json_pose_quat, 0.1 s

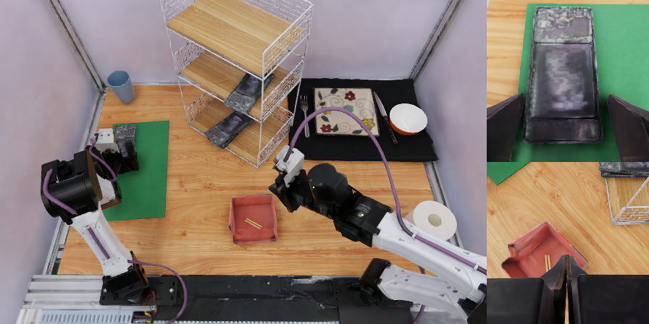R 212 -47 209, 57 71 -41, 78 -63 0, 0. L 427 434 23, 94 6 -34, 7 -100 1, 86. Camera -162 5 971, 51 2 -86, 1 -100 -2
{"right": {"position": [0.212, -0.047, 0.209], "rotation": [0.237, -0.756, -0.362, -0.491], "gripper": 0.000}, "left": {"position": [0.427, 0.434, 0.023], "rotation": [0.015, -0.817, -0.030, -0.576], "gripper": 0.086}}

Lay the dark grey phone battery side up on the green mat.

{"left": {"position": [0.431, 0.431, 0.055], "rotation": [0.016, -0.815, -0.029, -0.579], "gripper": 0.087}}
